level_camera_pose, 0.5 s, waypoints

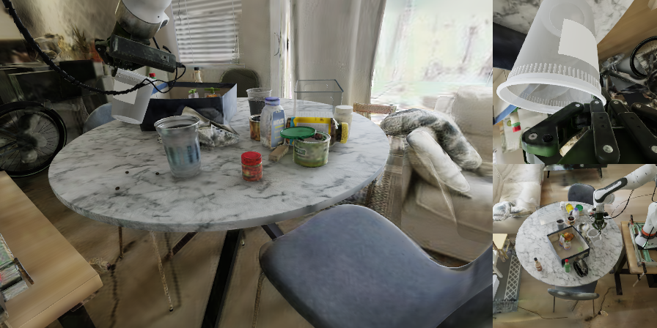R -364 53 712, -66 63 42, -72 -35 -60, 6. Camera 268, -2 45 89, 100 5 0
R409513428434563542428465440006

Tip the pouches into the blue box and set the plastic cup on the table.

R400523416449572547437507422000
